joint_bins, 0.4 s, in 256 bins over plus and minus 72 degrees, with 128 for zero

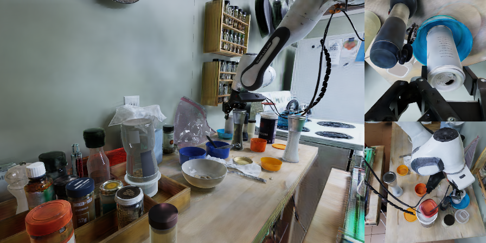R joints -24 18 5 -126 -17 166 20, 612 -205 125, 34 -17 -93, 43 90 -1, 50. Camera 97 734 314, 67 -71 -21, -73 -69 2

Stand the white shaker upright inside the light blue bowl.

127 130 129 130 129 127 127 46
